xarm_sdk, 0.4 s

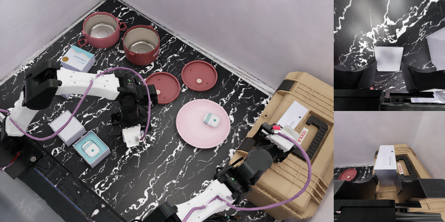R 500 -386 262, 100 -3 -1, -3 -100 -1, 46. L 308 33 16, -21 -26 -94, -79 61 0, 76. Camera -17 -356 1131, 37 27 -89, 63 -77 3
right.set_servo_cartesian([500.1, -386.3, 261.7, -132.0, -88.9, -49.8])
right.set_gripper_position(425)
left.set_servo_cartesian([307.9, 33.4, 16.2, 179.9, -19.5, -127.9])
left.set_gripper_position(705)

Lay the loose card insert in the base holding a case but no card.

right.set_servo_cartesian([455.3, -362.9, 296.7, -122.2, -85.2, -57.6])
right.set_gripper_position(373)
left.set_servo_cartesian([306.2, 34.5, 46.3, 179.3, -19.4, -127.2])
left.set_gripper_position(658)
